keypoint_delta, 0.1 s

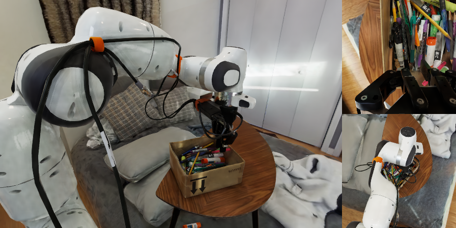R 170 422 558, -7 99 -12, -28 10 95, 22. Camera 566, -1 45 89, 100 3 0

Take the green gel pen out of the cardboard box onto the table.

R503498500499500503502500494
